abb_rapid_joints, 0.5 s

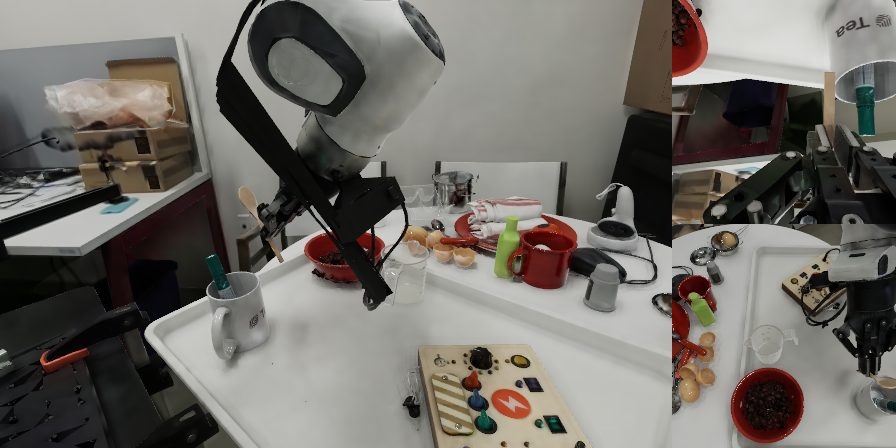R joints -35 27 30 -137 40 136 -147, 417 102 180, -18 67 -72, -96 -27 -1, 8. Camera 161 -367 399, 58 71 -38, 75 -65 -7
MoveAbsJ [-35.2,26.9,29.7,-137.2,40.0,135.9,-147.0], vmax, fine, tool0;
g_MoveTo 7.8;

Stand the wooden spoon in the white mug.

MoveAbsJ [-38.6,26.9,35.5,-147.3,45.6,144.1,-152.3], vmax, fine, tool0;
g_MoveTo 0.5;
